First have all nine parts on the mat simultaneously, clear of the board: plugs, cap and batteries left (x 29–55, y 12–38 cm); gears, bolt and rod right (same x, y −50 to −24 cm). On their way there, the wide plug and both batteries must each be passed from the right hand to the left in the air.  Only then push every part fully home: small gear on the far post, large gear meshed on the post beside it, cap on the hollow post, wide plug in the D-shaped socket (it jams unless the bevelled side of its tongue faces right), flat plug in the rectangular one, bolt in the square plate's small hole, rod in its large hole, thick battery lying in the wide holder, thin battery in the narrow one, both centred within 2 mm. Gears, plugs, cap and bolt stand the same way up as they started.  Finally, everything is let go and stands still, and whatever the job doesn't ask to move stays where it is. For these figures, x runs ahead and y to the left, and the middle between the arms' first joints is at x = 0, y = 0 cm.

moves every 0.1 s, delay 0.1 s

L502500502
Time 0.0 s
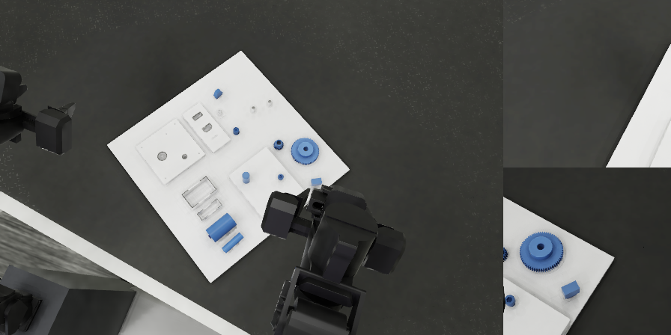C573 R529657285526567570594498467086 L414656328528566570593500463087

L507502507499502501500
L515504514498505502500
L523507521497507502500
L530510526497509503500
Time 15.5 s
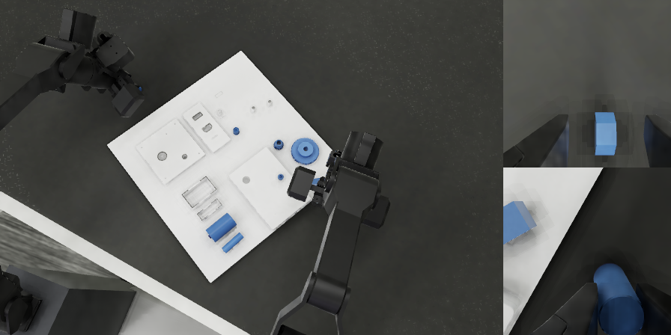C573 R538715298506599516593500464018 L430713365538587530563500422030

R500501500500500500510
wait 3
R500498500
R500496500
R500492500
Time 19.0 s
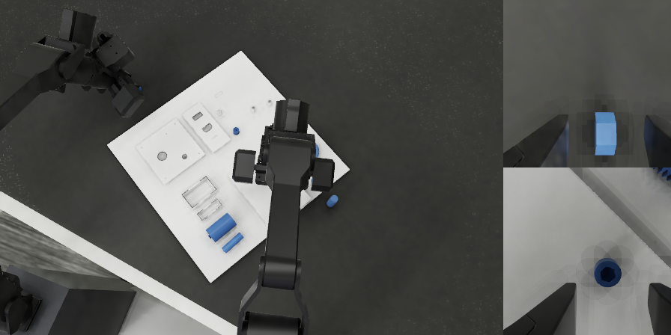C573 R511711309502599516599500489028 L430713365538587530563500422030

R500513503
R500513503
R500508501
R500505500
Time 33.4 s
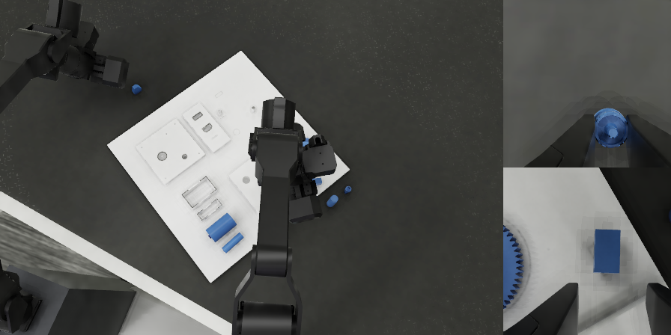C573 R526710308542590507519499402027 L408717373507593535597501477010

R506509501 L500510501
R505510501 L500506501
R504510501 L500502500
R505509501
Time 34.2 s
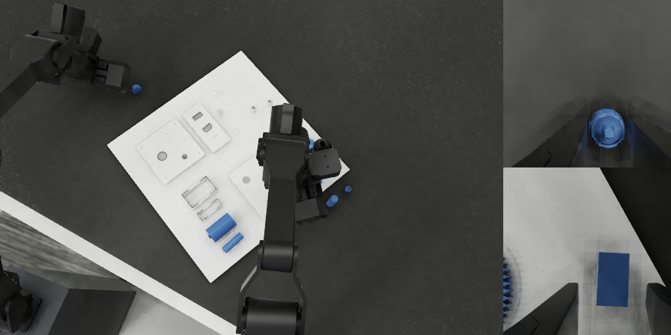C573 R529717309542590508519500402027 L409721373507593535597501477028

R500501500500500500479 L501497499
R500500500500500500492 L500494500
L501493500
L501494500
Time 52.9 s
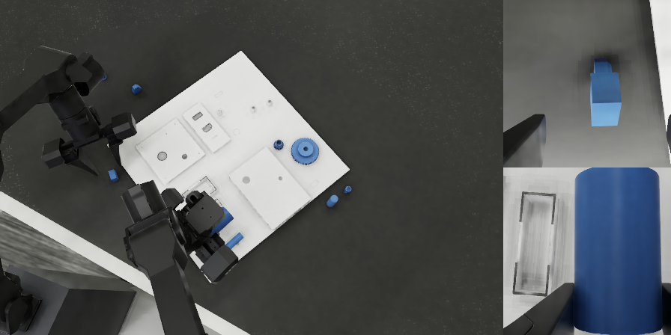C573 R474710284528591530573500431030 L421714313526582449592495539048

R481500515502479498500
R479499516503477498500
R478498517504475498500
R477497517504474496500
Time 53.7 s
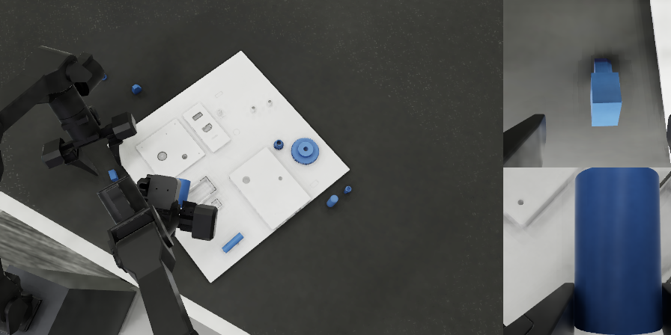C573 R457708296507585553600496492030 L421714313526582449592495539048

R479493512507479494500
R482494510506482494500
R486495508505485495500
R490496506504489496500
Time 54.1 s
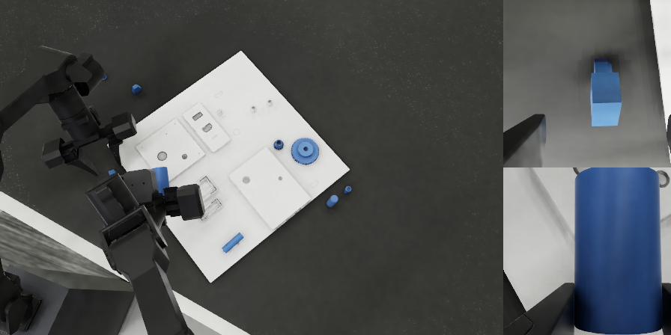C573 R450706300499580560598488518030 L421714313526582449592495539048

R493497504503494498500
R497500501
hold
hold
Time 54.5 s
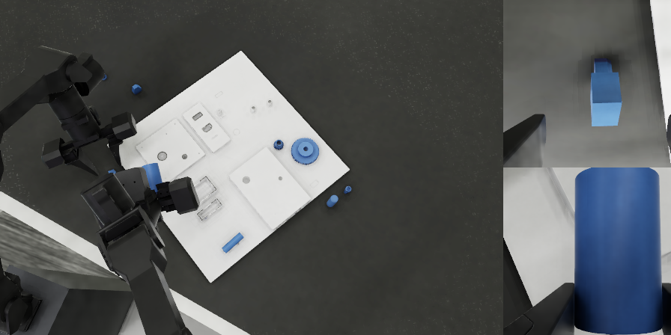C573 R448705301496578562596486523030 L421714313526582449592495539048

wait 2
L513493504505503501500
L546473508519509502500
L573454507529512500500
L566456501525510497500
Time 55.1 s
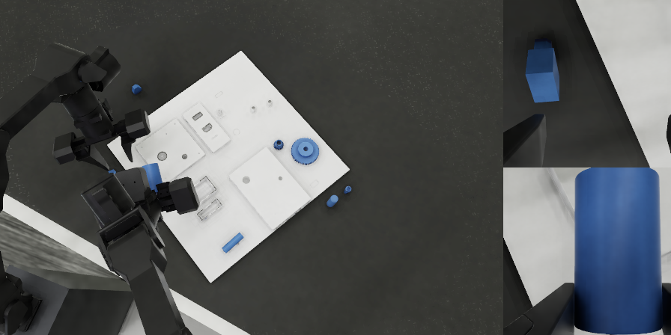C573 R448705301496579562596486523030 L437704315520592465596489527048

L531477499512504498500
L505496500
L498501501
hold
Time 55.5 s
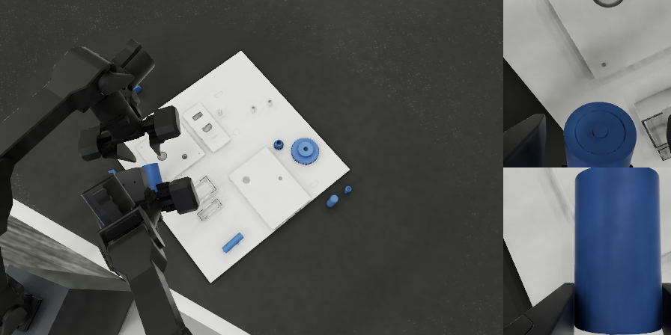C573 R448705301496578562596486523030 L445699315520595475596485522048

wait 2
L501502498
L501504496
L500505495
L500503497
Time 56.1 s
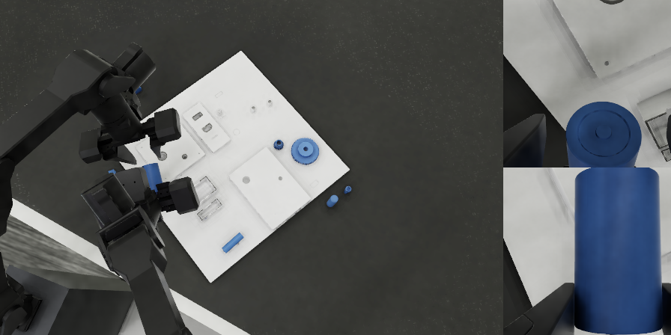C573 R448705301496578562596486523030 L445700314520595474596486522048

L501503497
L501503497
L501503497
L501502497501500500500
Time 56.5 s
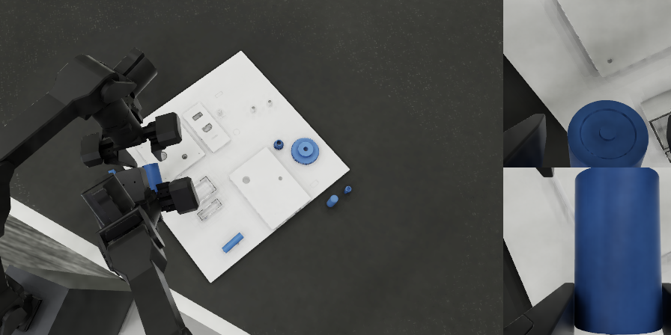C573 R448705301496578562596486523030 L445701313520595474596486522048

L501502497
L501502497
L501502497
L501502496
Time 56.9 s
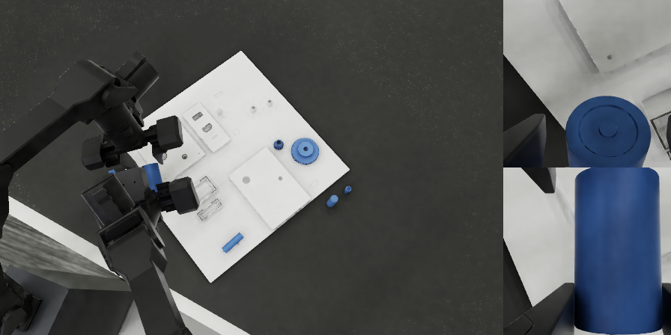C573 R448705301496578562596486523030 L446702311520595475596485522048

L501503496
L501502496
L500502496
L501502497
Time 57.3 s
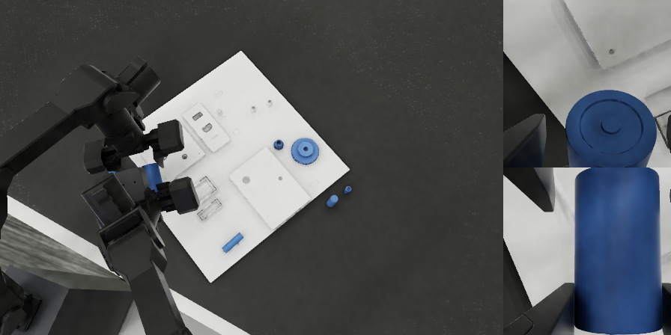C573 R448705301496578562596486523030 L446703310520595475596486522048

L501501498
L500501499500500500476
L500500499500500500476
L500500500500500500490
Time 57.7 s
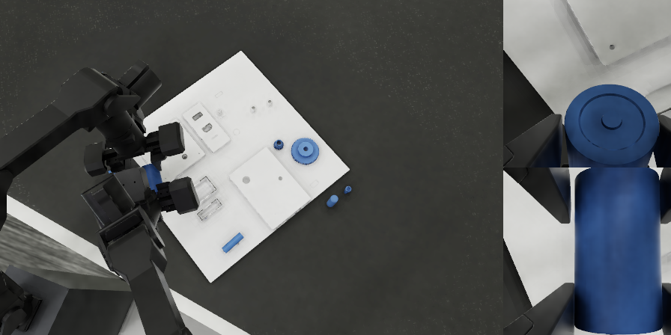C573 R448705301496578562596486523030 L446703309520595475597486522032

L500500500500500500495
L500499500500500500495
L500500500500500500495
L500500500500500500505
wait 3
R500500500500500500517
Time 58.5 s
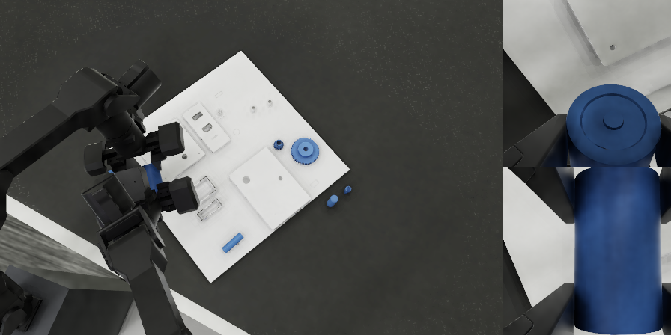C573 R448705301496578562596486523030 L446703309520595475597486522030

R499500499500499500517
R501500499500500500511
R501500498
R501500496 L499499503
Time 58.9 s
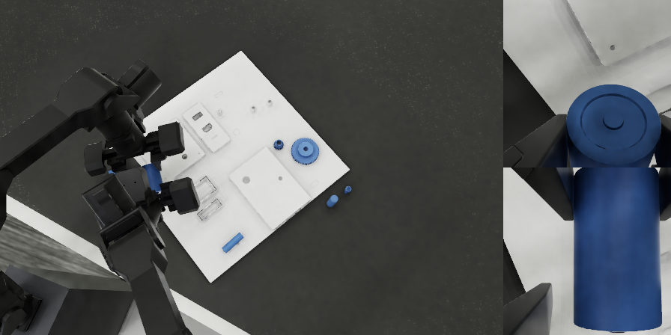C573 R448705301496578562596486523047 L446703309520595475597486522030

R501500495 L498497505
R501499495 L498497506
R501499496 L498497506
R501500497 L499499504
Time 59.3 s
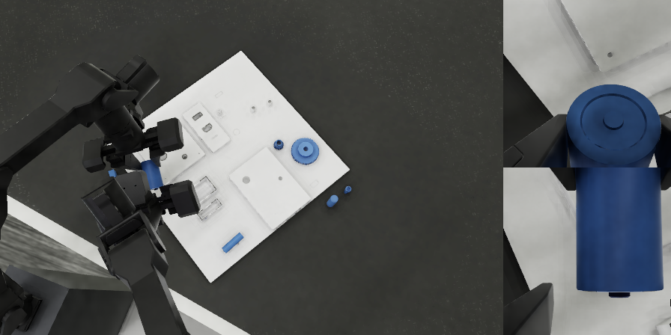C573 R448705299496578562596486523047 L446702311520595475596486522030

R501500497 L499499503
R501499497 L499499503
R500500497 L499498504
R501501496 L499499504
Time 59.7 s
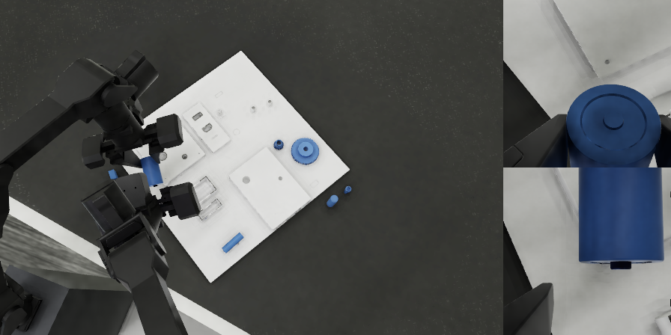C573 R448705298496578562596486523047 L445702313520595475596485522030

R501500496 L499499504
R501499497 L499498504
R500500498 L498499502
R500500497499499500483
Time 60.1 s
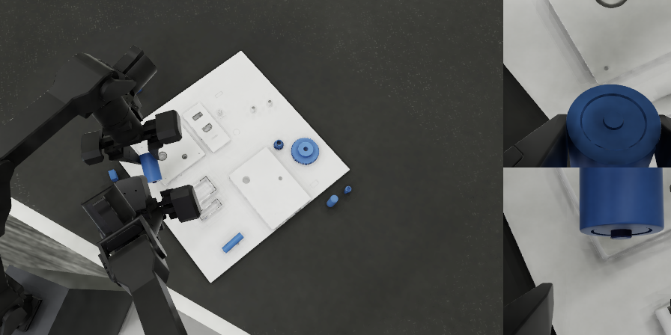C573 R449705297496578562596486523047 L445701314520595475596485522030

R501500496500500500483
R501500495500500500495
R501500495500500500506
R501499495
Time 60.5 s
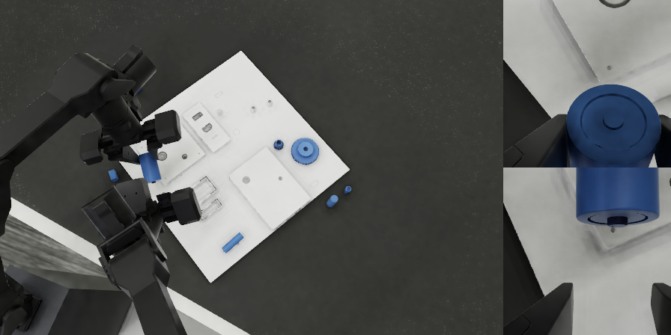C573 R449705296496578562596487523031 L445701314520595475596485522030

R501500496
R500500498
hold
hold
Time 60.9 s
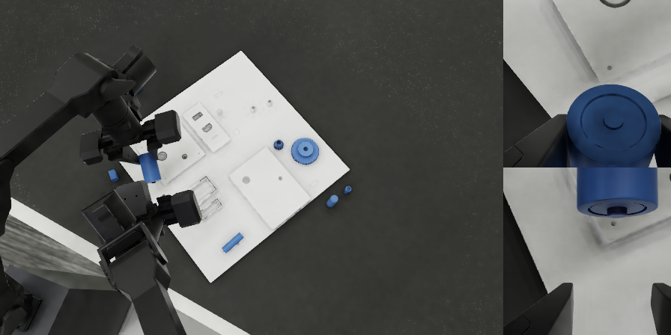C573 R449705295496579562596487523031 L445701314520595475596485522030

hold
L495502504500499500500
L479508513497496501500
L457515522494491503500
L439521526491488504500
L429522524489487503500
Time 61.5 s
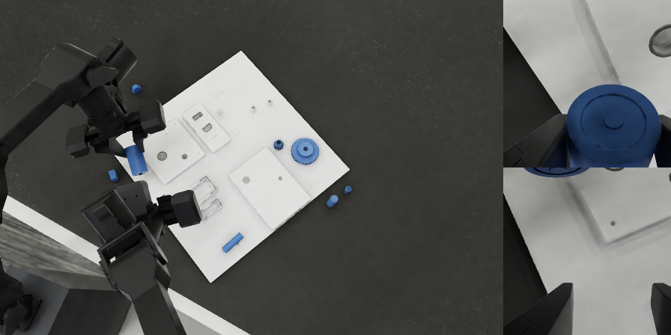C573 R449705295496579562596487523031 L430706322521593471594490533030

L427522518488487501500
L433520511489488500500
L447515504491490499500
L467509501494494499500
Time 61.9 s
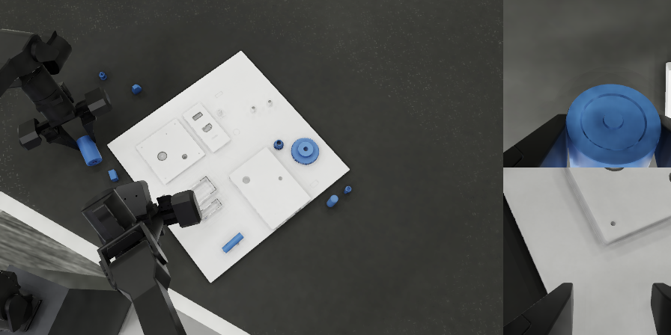C573 R449705295496579562596487523031 L406713327525589462588496548030

L486503500498497500500
hold
hold
hold
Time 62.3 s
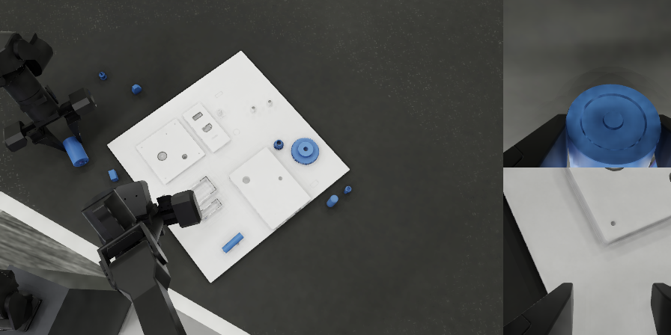C573 R449705295496579562596487523031 L400715327527587460586497551030

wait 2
R502501499499501500500
R507503496498505501500
R513505492496510503500
R520507488494516505500
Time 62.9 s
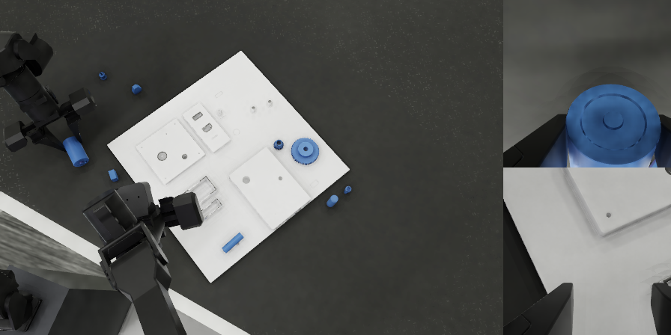C573 R451705294498580560597488519031 L400715327527587460586497552030

R525508484493520506500
R529510481493523506500
R531510478493526506500
R531509476494527506500
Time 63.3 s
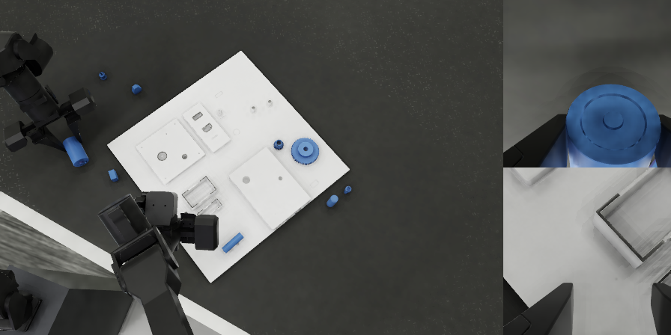C573 R462709286510586550599497486031 L400715327527587460586497552030

R531508475495528505500
R531508475495527504500
R529506476496526503500
R525505478497523502500
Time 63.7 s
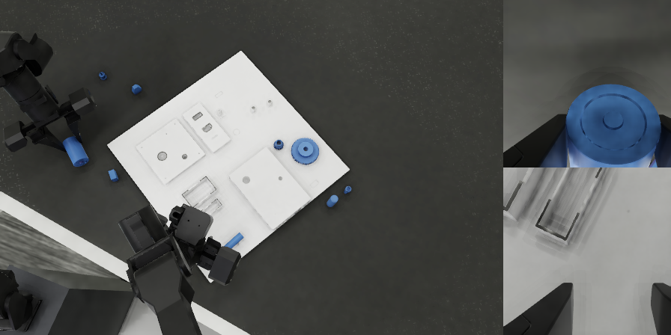C573 R475711277522589539587500450031 L400715327527587460586497552030

R520503481498519502500
R515503485499514501500
R509501491499508500500
R503500497500504500500
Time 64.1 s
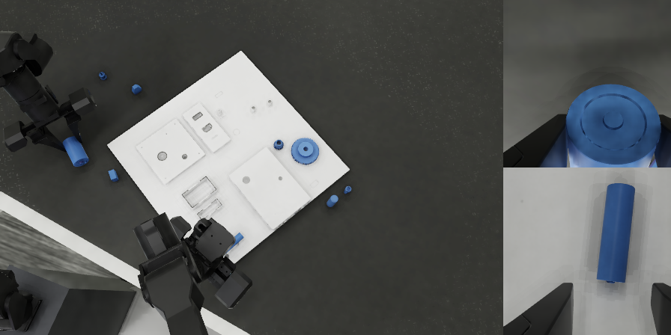C573 R481712271529590532574500433031 L400715327527587460586497552030

hold
hold
hold
hold
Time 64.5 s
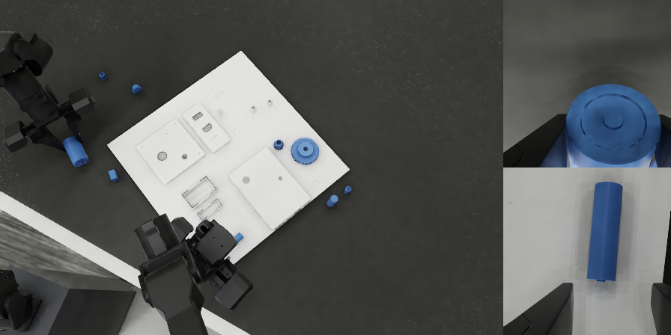C573 R481712271529590531574500432031 L400715327527587460586497552030

R501505502500502500500 L501504500
R502510505500503500500 L501509500498500500500
R503512505 L500512500
R504512505 L500512500498500500500
R504512504 L500508500
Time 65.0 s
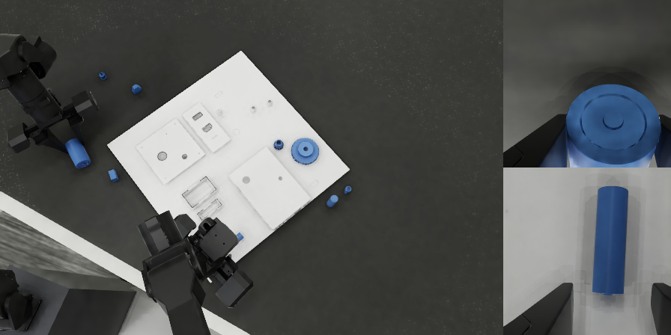C573 R482716272530590531571500430031 L400719327527587458586498552030

R504512504 L500506500
R503508502 L500503501
R502505501
R502504501
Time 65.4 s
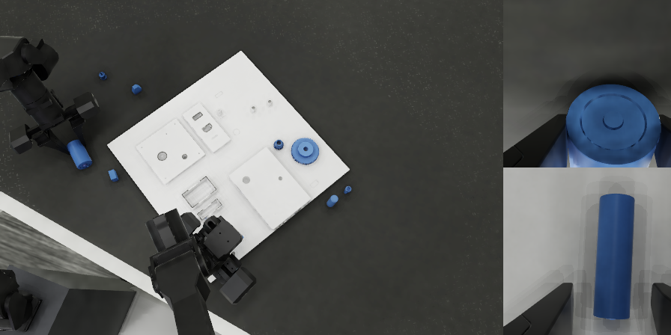C573 R483719274530590531571500430031 L400720327527586457586499552030

R501503501500501500477 L500501500500500500516
R500502500500501500477 L500501500500500500516
R500501499500500500491 L500501499499500500510
hold
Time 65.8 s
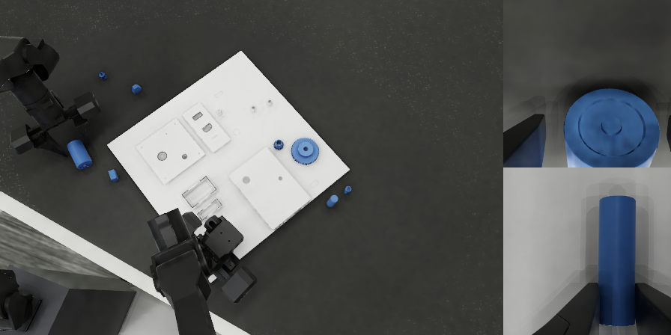C573 R484720274530590531571500430011 L400720327527586457586499552047

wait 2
R500500500500500500504
L500498500
L500496500
R500495500 L499492500501500500500
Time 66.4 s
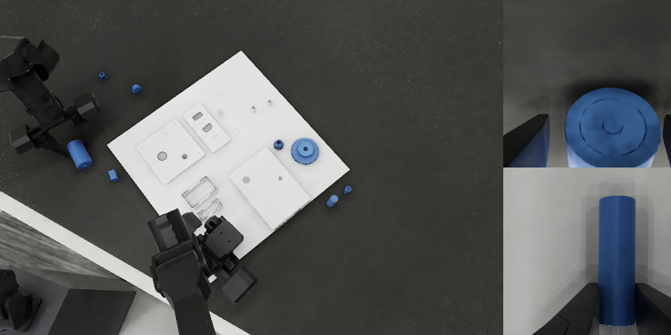C573 R484720274530590531571500430011 L400720326527586457586499552045

R500489500 L500487501
R500486500 L500486500502500500500
R500486500 L501485500
R500491500 L501490499502500500486
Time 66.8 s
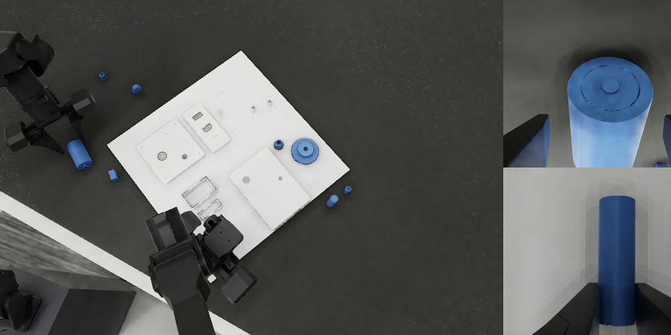C573 R484716274530590531571500430011 L400715327527587459586498552045

R500496500 L500494500502500500486
R500499501 L500496500502500500500
L500495500502500500500
L500495500502500500500
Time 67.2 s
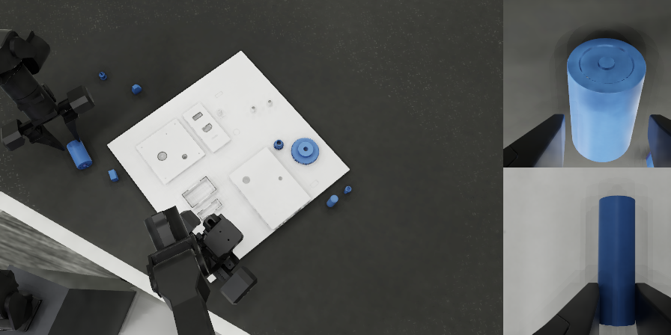C573 R484715274530590531571500430011 L400712327527588461586496552031

L500496500503500500500
L500497500
hold
hold
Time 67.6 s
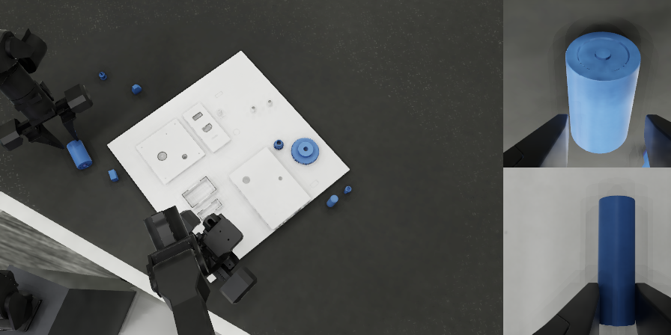C573 R483715274530590531571500430011 L400711327527589464586495551030

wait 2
R499500501
R497500504500496500500
R495499509500492500500
R493499514500488499500
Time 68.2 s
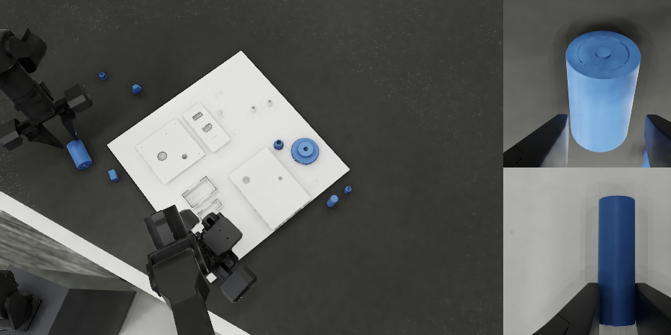C573 R482715275528590532575500434011 L400711327527589464586495551030

R491498517500484499500
R490497520501481499500
R488496523502479498500
R487495526503477497500
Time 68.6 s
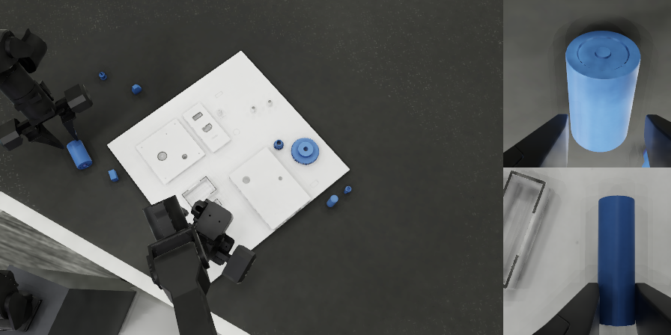C573 R478714283520590539589500454011 L400711327527589464586495551030

R487494527504476496500
R487492528505475495500
R487491528506476494500
R488490528507476493500
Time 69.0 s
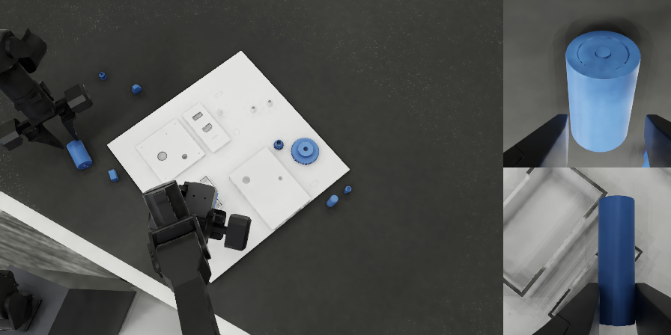C573 R473711294510586550599496487011 L400711327527589464586495551030

R489489526507477492500
R490490524507479492500
R491491521507481492500
R493491519507484493500
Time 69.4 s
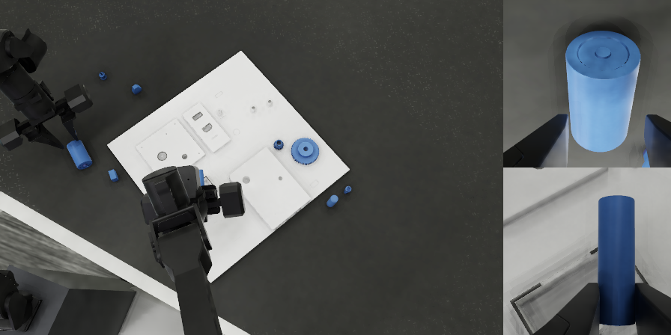C573 R470708302503581559598487513011 L400711327527589464586495551030

R495492516506487494500
R496494511504490495500
R497497507502494497500
R499499503
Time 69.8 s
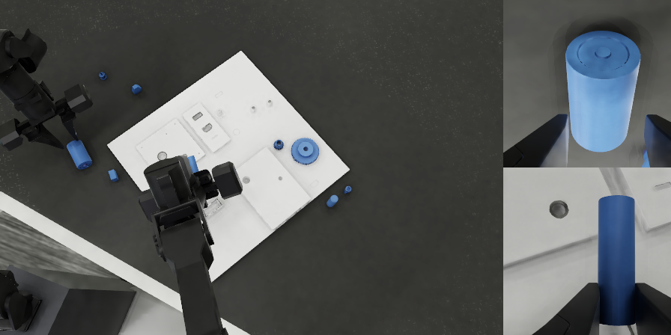C573 R468705308498576564593479529011 L400711327527589464586495551030

hold
hold
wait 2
L508499502501501500500
L529495508504503500500
